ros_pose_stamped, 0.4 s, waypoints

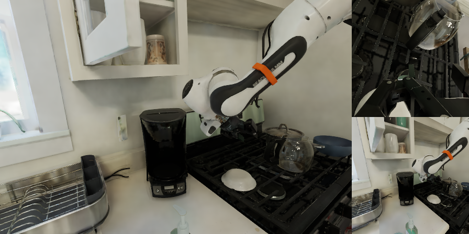R 479 97 214, -13 -78 -62, -89 -18 42, 55. Camera 60 682 465, 84 -49 -23, -51 -86 -4
pose: {position: {x: 0.4793, y: 0.0969, z: 0.2145}, orientation: {x: 0.748, y: -0.499, z: 0.177, w: 0.400}}
gripper: {position: 0.0551}

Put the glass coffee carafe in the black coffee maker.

pose: {position: {x: 0.4872, y: 0.0466, z: 0.2151}, orientation: {x: 0.547, y: -0.686, z: 0.219, w: 0.426}}
gripper: {position: 0.0548}
